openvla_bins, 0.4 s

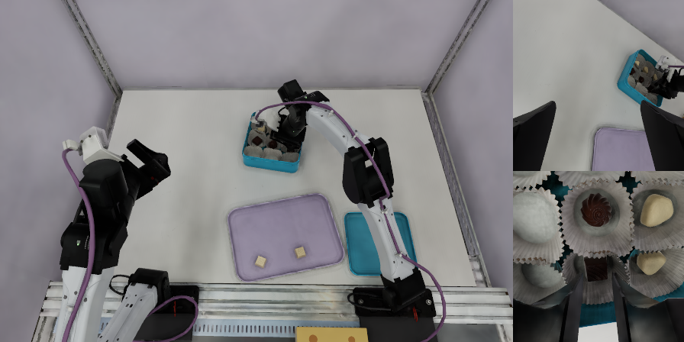R 110 -89 1116, -28 30 91, 23 -90 37, 29. L -245 -10 770, -7 -61 79, 84 -47 -29, 86. Camera 965, -3 -50 -86

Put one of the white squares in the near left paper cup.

126 108 79 140 123 137 85 128 128 128 128 128 128 255
